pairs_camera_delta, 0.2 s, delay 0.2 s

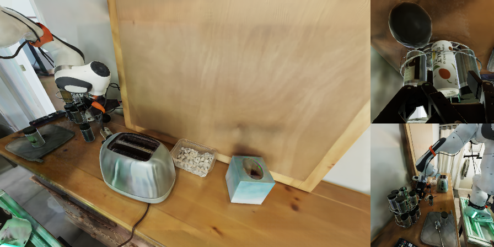R -526 -76 814, -59 40 70, -56 43 -71, 54. Camera 542, 7 -81 -58

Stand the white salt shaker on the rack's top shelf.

position x=-13 y=+7 z=+22 rotation rx=+0.6 ry=+0.5 rz=-0.9 grip=+1
